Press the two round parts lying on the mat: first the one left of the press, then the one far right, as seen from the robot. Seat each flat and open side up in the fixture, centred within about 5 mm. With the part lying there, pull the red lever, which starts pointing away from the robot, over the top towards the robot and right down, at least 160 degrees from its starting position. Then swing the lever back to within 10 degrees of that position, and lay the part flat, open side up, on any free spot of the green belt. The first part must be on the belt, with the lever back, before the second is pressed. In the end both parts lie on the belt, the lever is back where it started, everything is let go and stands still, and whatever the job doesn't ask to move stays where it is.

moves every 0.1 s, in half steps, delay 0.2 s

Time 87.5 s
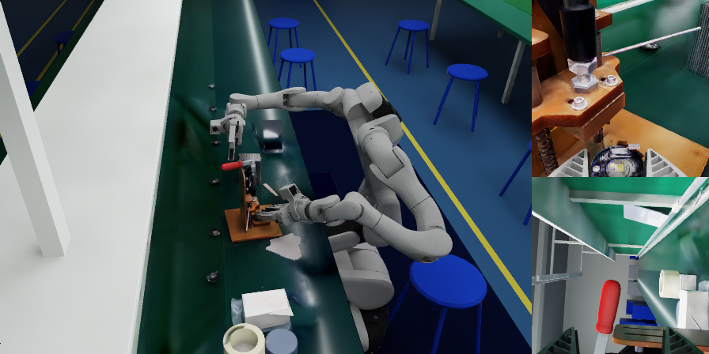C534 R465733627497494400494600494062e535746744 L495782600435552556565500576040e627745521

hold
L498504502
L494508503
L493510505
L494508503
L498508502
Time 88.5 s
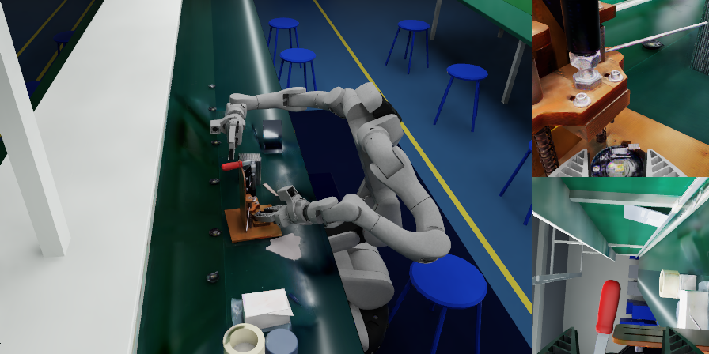C534 R465733627497494400494600494062e535746744 L493784600435552555565500576043e626745520

L504504502
hold
hold
hold
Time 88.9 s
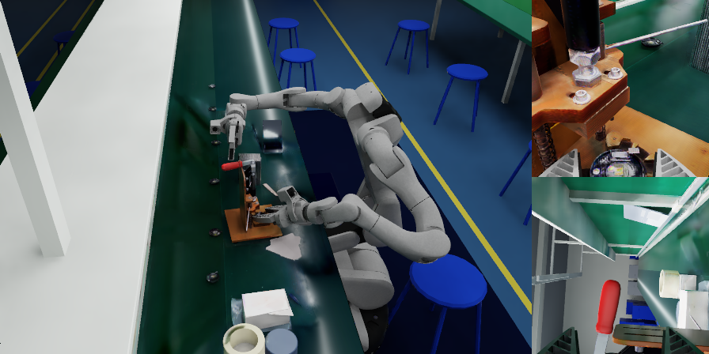C534 R465733627497494400494600494062e535746744 L494784600436553556565500576055e626745520

R500498482 L504490498
R500496464 L509480495
R501488430 L526468479
R502482406 L542462466
R503478392 L550470467
R505476390 L547478471
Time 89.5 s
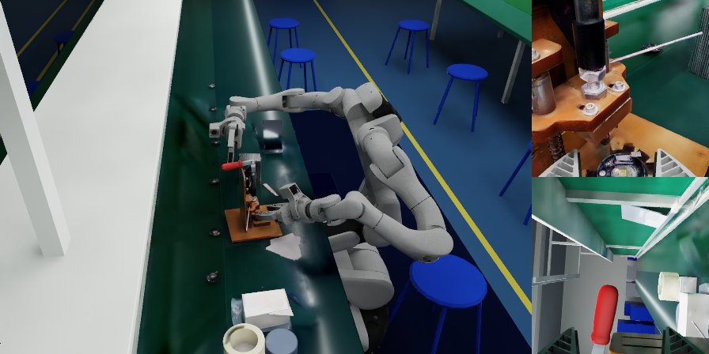C534 R464733618497495400494600495062e533747741 L496778596435552555565501576055e629744521

R504476398 L534488479e546476519
R504478404 L523494488e533478511
R503484430498500500474 L514496497
R505488454500500502474e489518467 L506500501
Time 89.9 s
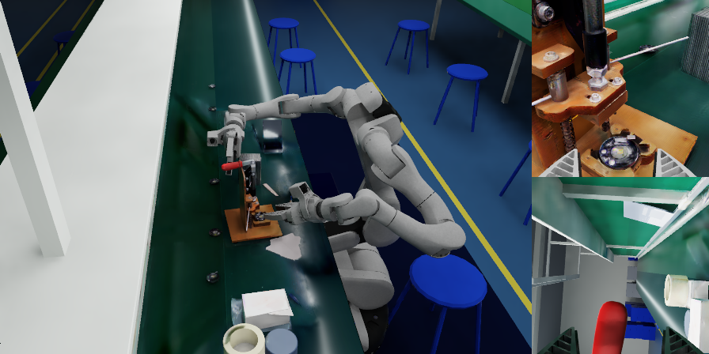C534 R464731597497495400494600495062e527750733 L503774591435553555565500576055e639740525

R502496478500500502489e496514479
R505504490
R504512498
R502512500
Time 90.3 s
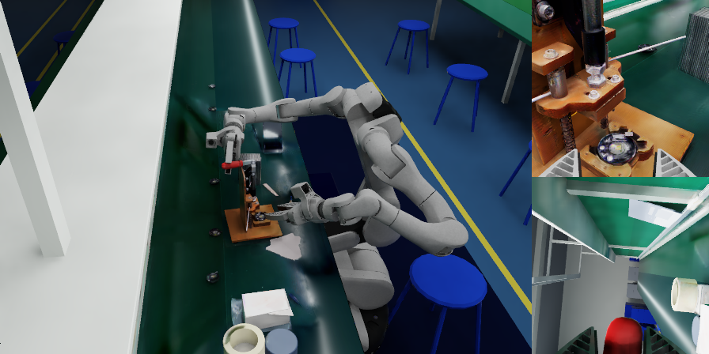C534 R464727589497494400491599494034e524752728 L504774590436553555565500576055e640739525

R502512500
R502512500
R502508500
R502504500
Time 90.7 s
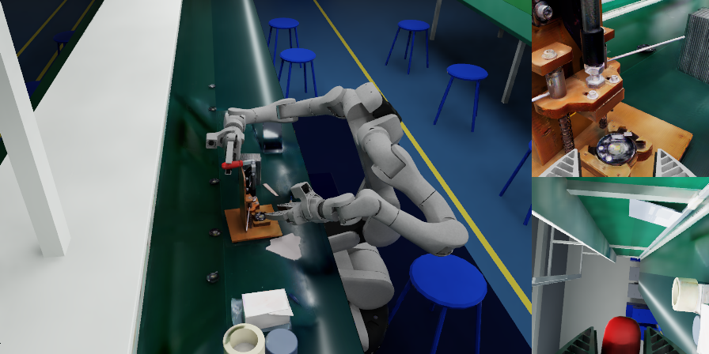C534 R465728589497494400492599494034e525752728 L505774590436553556565500576055e640739525

hold
hold
hold
hold
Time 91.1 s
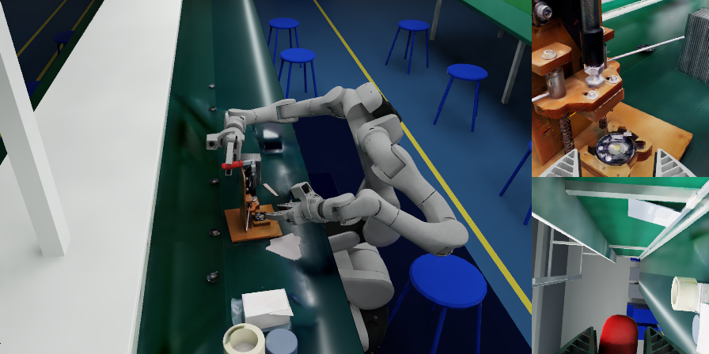C534 R465728589496494400493600494035e525752728 L505774590436553556566500576055e640739525

R504488500500500516496
R508472501501502534500
R520454502500500556500
R530444505499500570500
R547442509499500584500e508510501
R561442510498502594500e518518504
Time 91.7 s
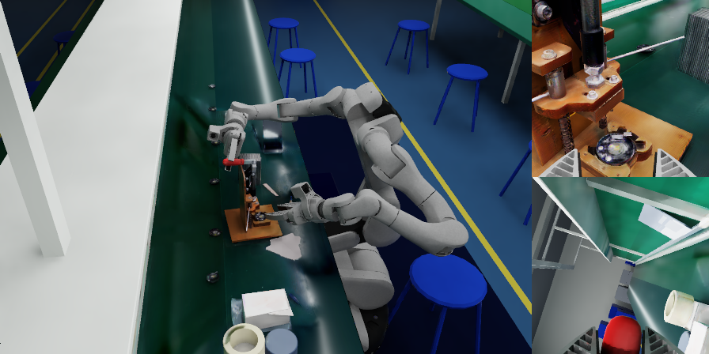C534 R466722590497494400463593496032e525752728 L505774590436553556565500576055e640739525

R584456509500500602500
R597468512499500610500
R599488516499500610500
R569504509499498568500e548528521
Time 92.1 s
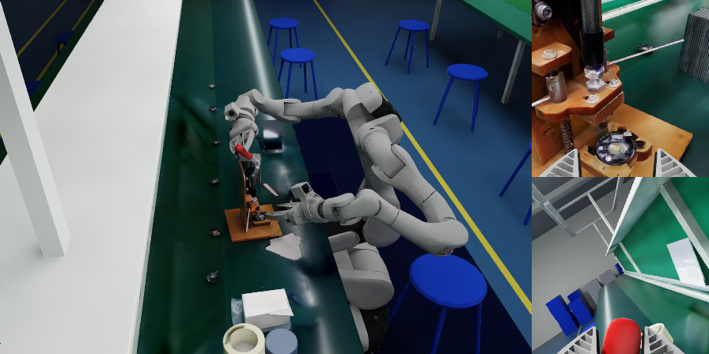C534 R476709593499493400411545498031e528754731 L505774590436553556565500576055e640739525

R573514512501500572500e554532520
R575528514500502595500
R568530507501498564500
R563542509501498568500
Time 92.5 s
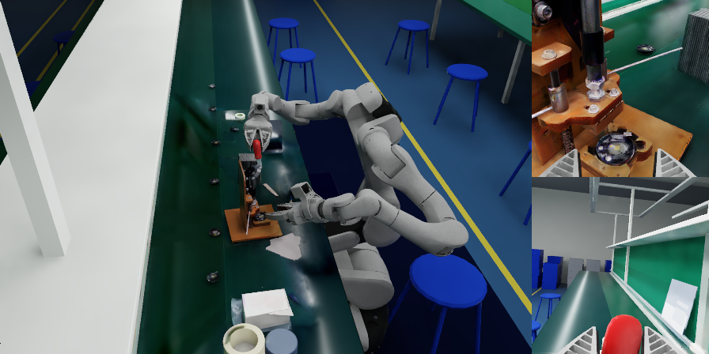C534 R491707596501494400402482501031e539759737 L505774590436553556565500576055e640739525

R555554510501502593500
R565572509502500601500e582542502
R548572507501498587500e564542488
R530564503500498574500
